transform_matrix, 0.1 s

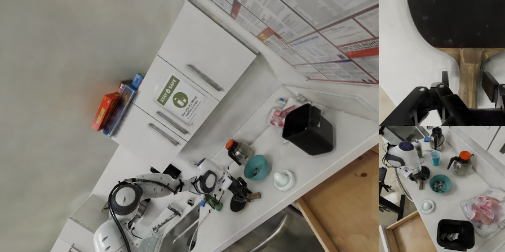R 566 46 28, -1 0 -100, 100 -1 -1, 48. Camera 108 -664 597, 66 75 -7, 40 -43 -81
matrix: 0.008 1.000 -0.007 0.566 1.000 -0.008 0.002 0.046 0.002 -0.007 -1.000 0.028; gripper: 0.048

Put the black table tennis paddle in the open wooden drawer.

matrix: 0.007 1.000 -0.004 0.571 1.000 -0.007 -0.003 0.044 -0.003 -0.004 -1.000 0.018
